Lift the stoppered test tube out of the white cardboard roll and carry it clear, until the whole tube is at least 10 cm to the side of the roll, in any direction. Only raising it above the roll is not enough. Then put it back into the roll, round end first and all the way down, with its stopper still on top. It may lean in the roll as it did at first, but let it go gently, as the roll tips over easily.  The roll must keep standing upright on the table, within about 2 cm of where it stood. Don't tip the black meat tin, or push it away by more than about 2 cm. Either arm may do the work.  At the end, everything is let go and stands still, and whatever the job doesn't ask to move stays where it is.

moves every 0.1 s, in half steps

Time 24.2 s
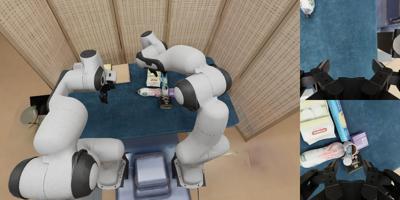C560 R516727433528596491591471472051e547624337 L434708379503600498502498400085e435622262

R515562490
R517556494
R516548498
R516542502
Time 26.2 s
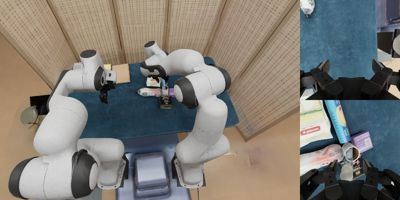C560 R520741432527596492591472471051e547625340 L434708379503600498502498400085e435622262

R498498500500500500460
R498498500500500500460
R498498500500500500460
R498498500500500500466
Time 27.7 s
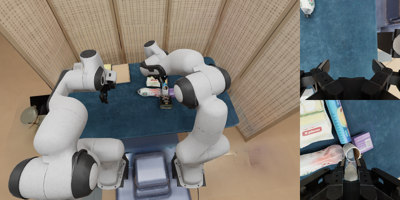C560 R519740433527596493591472471019e547625340 L434708379503600498502498400085e435622262

R488452499
R490436497
R491404493
R493380491
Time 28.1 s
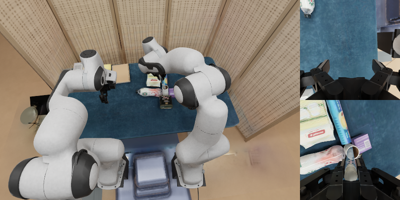C560 R517732434528596493591471470019e547624338 L434708379503600498502498400085e435622262

R496352487
R496336483
R477340477495498507490
R457348472495496509490
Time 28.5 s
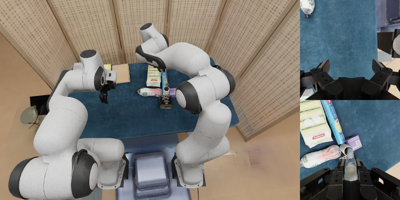C560 R517710435530595495590470468019e548621333 L434708379503600498502498400085e435622262

R428396465494496515490
R408440460496494520490
R410476461493496521490
R410492461495498522490
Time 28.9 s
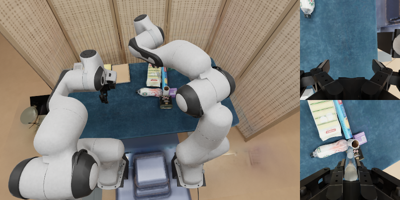C560 R505700432524597497592476469019e547620330 L434708379503600498502498400085e435622262

R414494463497500522490
R417492467499500522490
R439492474498500518490
R447492475498500516490
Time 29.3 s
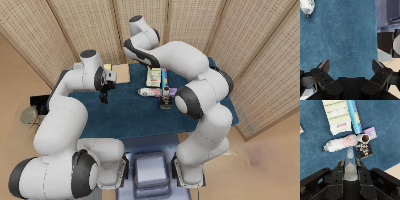C560 R495700429518598498594482470019e546620329 L434708379503600498502498400085e435622262

R455492476498502516490
R454492478498502516490
R457492476498500516490
R463492477498500514490
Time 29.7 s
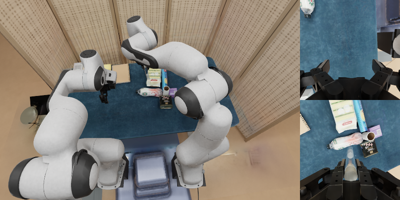C560 R490699428514599499594486470019e545620329 L434708379503600498502498400085e435622262

R467494478497500512490
R469494478497502512490
R469494478497502512490
R469494478497502512490
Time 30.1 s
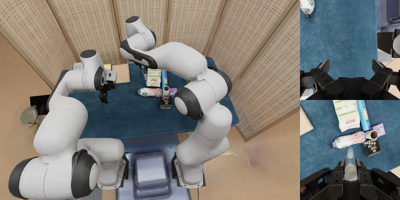C560 R487699427512599499594488470019e545620329 L434708379503600498502498400085e435622262

R474494481497500512490
R480494481497500510490
R484494484497500510490
R488494484497500510490
